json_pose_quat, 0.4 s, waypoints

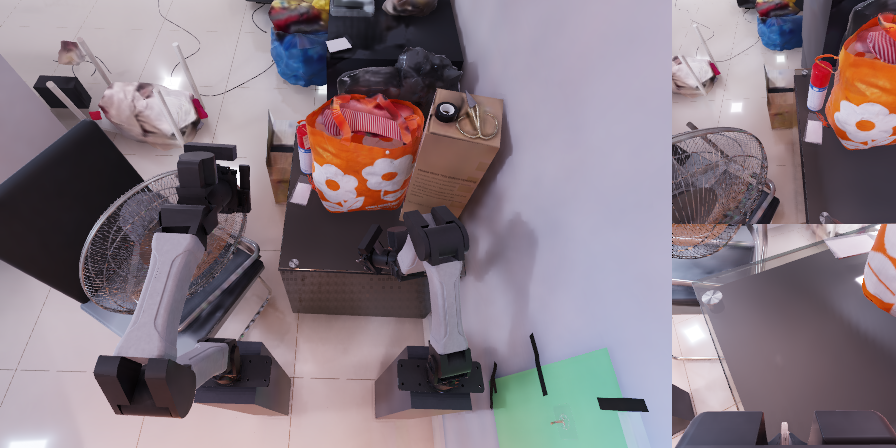R 355 -83 15, 38 70 -60, 87 -49 -2, 5. L 339 242 401, 80 -3 -59, -4 -100 -1, 66. Camera -119 4 1101, 49 0 -87, 2 -100 1
{"right": {"position": [0.355, -0.083, 0.015], "rotation": [0.233, -0.773, -0.450, -0.381], "gripper": 0.005}, "left": {"position": [0.339, 0.242, 0.401], "rotation": [0.006, 0.893, -0.020, 0.450], "gripper": 0.066}}

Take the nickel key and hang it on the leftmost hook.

{"right": {"position": [0.367, -0.095, 0.123], "rotation": [0.273, -0.785, -0.229, -0.507], "gripper": 0.000}, "left": {"position": [0.327, 0.147, 0.342], "rotation": [0.138, 0.836, -0.147, 0.510], "gripper": 0.054}}
